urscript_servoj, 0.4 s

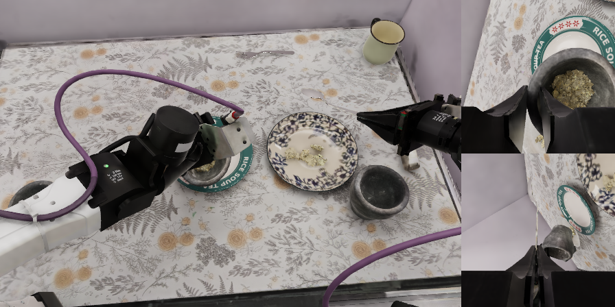R joints -15 77 57 -23 -45 73, 353 -248 218, 68 56 -48, -53 -8 -84, 2. L joints -46 81 60 -13 -15 34, 327 61 184, 75 -38 -54, -66 -46 -59, 16. Camera -11 -11 746, 47 1 -88, 2 -100 0
servoj([-0.2545, 1.3477, 0.9968, -0.4049, -0.7882, 1.2698]) # right
rq_move(250) # right
servoj([-0.8024, 1.4104, 1.0417, -0.2308, -0.2675, 0.5928]) # left
rq_move(211) # left

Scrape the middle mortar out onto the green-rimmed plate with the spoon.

servoj([-0.2208, 1.3291, 0.9722, -0.3847, -0.7736, 1.2901]) # right
rq_move(255) # right
servoj([-0.6291, 1.5588, 1.0620, 0.1221, -0.0291, 0.9988]) # left
rq_move(255) # left
